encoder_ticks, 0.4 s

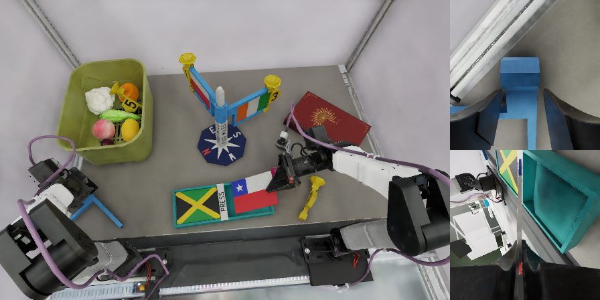R joints 10 85 40 -33 -61 13, 181 -117 110, -7 89 -46, 3 -46 -89, 4. L joints 39 84 37 -11 -3 -6, 228 501 26, 36 38 -85, 72 -69 0, 55. Camera -33 32 816, 45 -3 -89, -7 -100 -1
2166,3014,2508,1669,1350,2194,4,2492,3001,2465,1922,2010,1975,55

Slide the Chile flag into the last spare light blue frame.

2166,3014,2508,1669,1350,2194,0,2493,3004,2455,1951,2011,1978,56
